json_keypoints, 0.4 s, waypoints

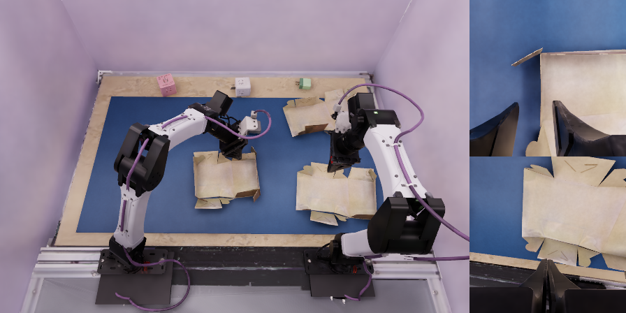R 245 -280 158, 19 17 -97, 0 -98 -18, 0. L 357 -14 52, -6 -69 -73, -99 -3 12, 37. Camera -163 6 959, 48 0 -88, 0 -100 0
{"right": {"points": [222.3, -301.0, 274.4, 244.7, -270.3, 160.1, 244.7, -290.0, 156.6]}, "left": {"points": [364.6, 67.9, 139.1, 328.8, -15.2, 55.4, 385.3, -13.4, 48.8]}}

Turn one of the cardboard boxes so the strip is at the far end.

{"right": {"points": [222.8, -301.0, 274.3, 245.4, -270.3, 160.1, 245.4, -290.0, 156.5]}, "left": {"points": [361.3, 68.2, 122.4, 326.2, -13.5, 36.9, 382.2, -9.9, 29.3]}}
